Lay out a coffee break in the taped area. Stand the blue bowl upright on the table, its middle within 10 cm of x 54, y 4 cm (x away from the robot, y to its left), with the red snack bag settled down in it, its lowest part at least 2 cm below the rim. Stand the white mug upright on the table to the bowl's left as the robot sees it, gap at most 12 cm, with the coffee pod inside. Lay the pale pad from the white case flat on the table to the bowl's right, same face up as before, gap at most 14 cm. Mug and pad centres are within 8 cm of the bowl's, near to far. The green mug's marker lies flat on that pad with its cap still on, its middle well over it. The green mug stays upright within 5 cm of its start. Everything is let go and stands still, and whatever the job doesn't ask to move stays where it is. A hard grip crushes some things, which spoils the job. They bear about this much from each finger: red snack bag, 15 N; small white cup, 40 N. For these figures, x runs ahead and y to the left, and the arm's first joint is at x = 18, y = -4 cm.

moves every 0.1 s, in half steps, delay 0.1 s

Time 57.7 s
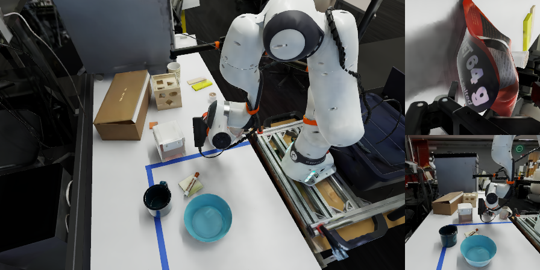C550 R513704451496557582495418556089e550554387

R493514505491498502500
R497512505493500503500
R499508506
R500504502
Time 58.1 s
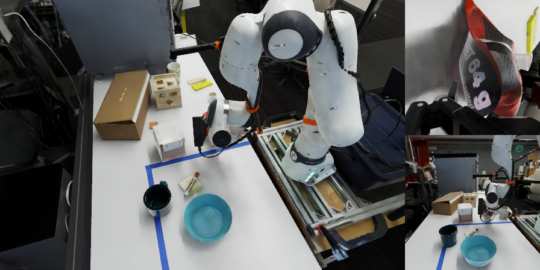C550 R513705451495559581495419559089e550554388

hold
hold
hold
hold
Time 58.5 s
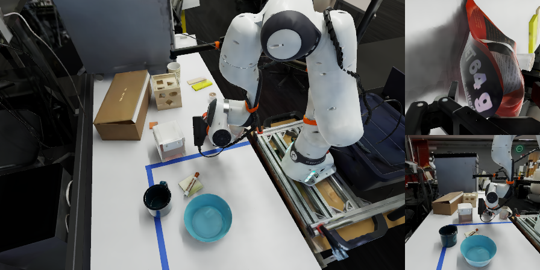C550 R513705451494560580496420559089e550555388

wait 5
R500498498500500500481
R500498498500500500481
R500498498500500500484
R500498498500500500494
